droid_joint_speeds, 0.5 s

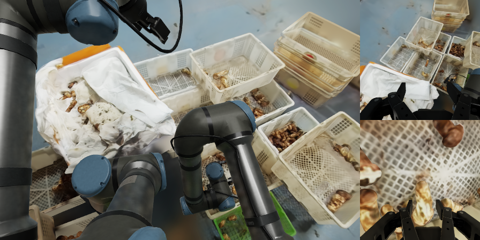R joints -39 -171 -123 20 75 1, 381 -90 49, 20 -20 -96, 73 -62 28, 55. L joints -46 -55 -109 -86 72 41, 378 291 857, 48 0 -88, -2 -100 -1, 88. Camera 0 -84 1250, 42 31 -85, 59 -80 0

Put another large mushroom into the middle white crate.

[-0.02, -0.06, 0.06, 0.01, 0.00, -0.02, 0.39, 0.00, 0.00, 0.00, 0.00, 0.00, 0.00, 0.00]
